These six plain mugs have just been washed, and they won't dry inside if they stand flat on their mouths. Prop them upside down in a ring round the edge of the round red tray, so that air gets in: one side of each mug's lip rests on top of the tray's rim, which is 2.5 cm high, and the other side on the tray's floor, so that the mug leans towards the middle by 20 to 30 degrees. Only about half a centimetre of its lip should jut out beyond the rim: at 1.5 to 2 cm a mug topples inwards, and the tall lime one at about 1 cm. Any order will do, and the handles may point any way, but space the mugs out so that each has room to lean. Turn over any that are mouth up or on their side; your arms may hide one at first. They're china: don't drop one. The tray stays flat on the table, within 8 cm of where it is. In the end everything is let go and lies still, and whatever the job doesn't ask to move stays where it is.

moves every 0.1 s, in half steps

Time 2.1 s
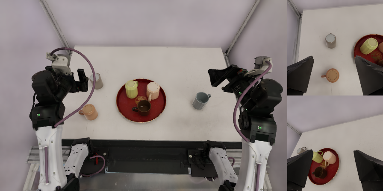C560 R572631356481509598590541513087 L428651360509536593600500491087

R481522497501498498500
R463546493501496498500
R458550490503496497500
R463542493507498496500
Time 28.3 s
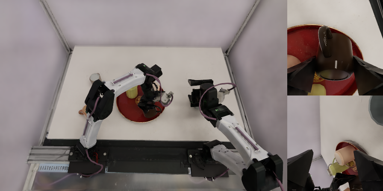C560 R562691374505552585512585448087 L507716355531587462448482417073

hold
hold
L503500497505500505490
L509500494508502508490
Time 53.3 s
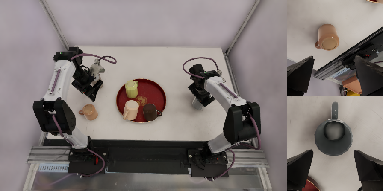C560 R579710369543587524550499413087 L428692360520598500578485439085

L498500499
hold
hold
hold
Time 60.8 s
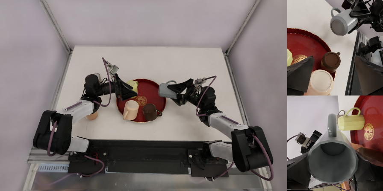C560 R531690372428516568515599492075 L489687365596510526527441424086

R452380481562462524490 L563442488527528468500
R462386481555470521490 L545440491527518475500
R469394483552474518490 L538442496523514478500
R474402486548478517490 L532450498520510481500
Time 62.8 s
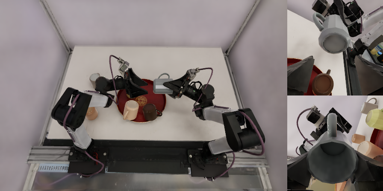C560 R523676369413489549501597524075 L503679364599489506500449414086

R502494500 L499496504
hold
hold
R501504504
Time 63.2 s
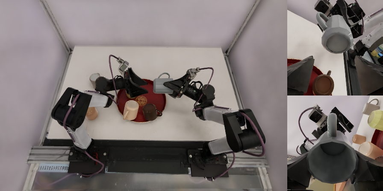C560 R523675369413487548500597526075 L503678365599489507500448414086

R501506504
R501506504
R501506504
R501506504
R501506504
R501506504
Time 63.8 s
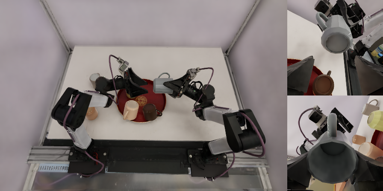C560 R523675369414488549501597525075 L503678365599489507501448414086

R500504502
hold
hold
hold
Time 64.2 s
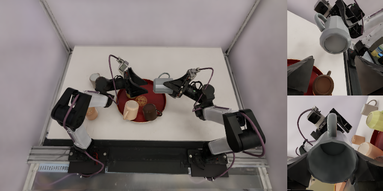C560 R523675370414488550501597525075 L503678365599489507500449414086

hold
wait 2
L506486500500500500500
L513470501502498500500
L525468500
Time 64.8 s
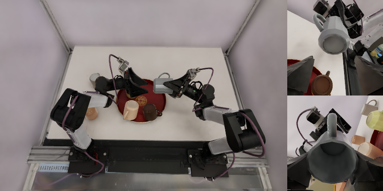C560 R523675370414489550501597525075 L504677364599489507500448415086

L534468504
L547486513500498500500
L549506521
L539510523
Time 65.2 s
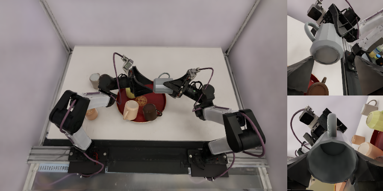C560 R523675370414488550501597525075 L509673363599488506499449414086

L537516526497494503500
L538518521497496503500
R499502494 L543516516
R496502491500494500490 L542516510
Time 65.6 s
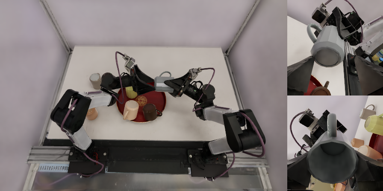C560 R524675372417488554502597525075 L511673366599488510502449414086

R492502485500492500490 L542516504497504505500
R489502482500488500490 L543516499497506505500
R486502479500486500490 L546516495497506505500
R485504475500486498490 L543518491497508503500
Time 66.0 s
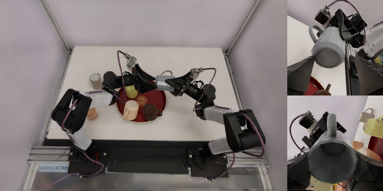C560 R526675373418488557502597524075 L513672368598488513505449414086

R481504474500484498490 L539518484499512504500
R481504472500482498490 L535520477499516504500
R480504470500482498490 L535520475499516504463
R480502470500482498490 L535520475499516504463
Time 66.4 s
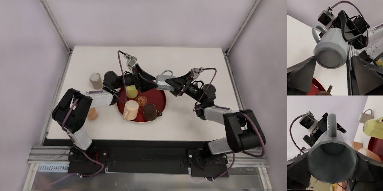C560 R526675373419488557503597525075 L514673369598488515507449414077

R480504470500482498490 L534518471499518504473
R479506472498482500490 L534516464501520504500
R479506472498482500490 L534516464499520504500
R479506472498482500490 L534516464499520504500
R479504472498482500490 L532516465499520504500
R479506472498482500490 L534516464499520504500
R479504472498482500490 L534516464499520504500
R479506472498482500490 L534516464499520504500
R478504470498482500490 L534516464499520504500
R479506472498482500490 L534516464499520504500
R479504472498482500490 L534516464499520504500
R479504472498482500490 L534516464499520504500
R479504472498482500490 L534516464499520504500
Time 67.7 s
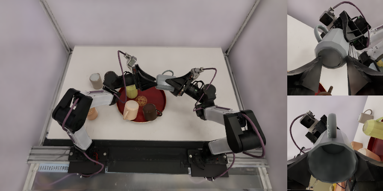C560 R526675373419488557503597525075 L514673370598487516507448415051

R478506470498482500490 L534516464499520504535
R479504472498482500490 L534516464499520504535
R478504470498482500490 L532516465499520504527
R478504470500482500490 L528518472499518504500
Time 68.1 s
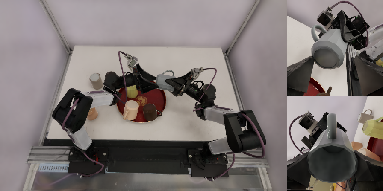C560 R526675373419488557503597525075 L515673368598487515506449414086

R478504470500482500490 L526518473499518504500
R478504470500482500490 L526518473499518504500
R478504470500480500490 L526518473499518504500
R478504470500480500490 L502516468501518504500
R478504470500482500490 L481516466501518504500
R478504470500482500490 L477516465501518504500
R481504474500482500490 L465516468501516504500
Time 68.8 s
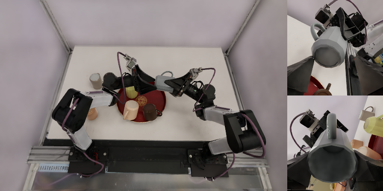C560 R524675372417488554503597525075 L512674366599488511504449414086

R487502481500486500490 L461512475503514503500
R493502489498492500490 L460508481503510503500
R497502497 L462506487502508501500
R504504507 L471502491504504501500
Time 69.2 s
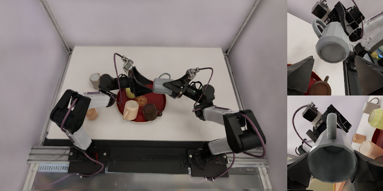C560 R522675368413488548501597526075 L508675364599489507501448414086

R505504511 L475504492
R505504511 L480508493502504501500
R506504509 L479510497
R506502509 L477512500500502500500
